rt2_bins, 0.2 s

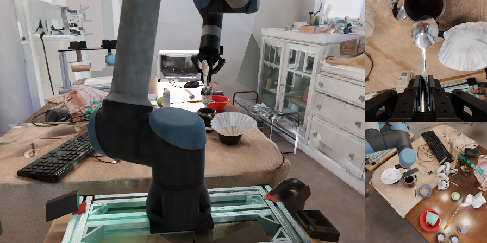R 467 -151 224, -49 18 -85, -34 -94 0, 9. Camera -559 56 440, 93 -11 -34, -12 -99 0

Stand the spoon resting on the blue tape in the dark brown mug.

0 126 130 114 126 122 128 255
